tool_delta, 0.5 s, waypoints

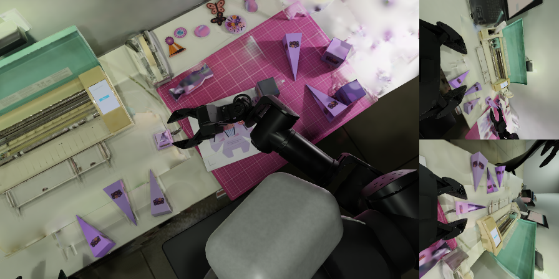R -115 1058 248, -84 53 -13, -23 -13 96, 59. L -399 901 -127, -12 61 78, 99 1 15, 92. Camera 1140, 0 98 21, 100 0 0

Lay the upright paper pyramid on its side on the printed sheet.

R485495531501500500500
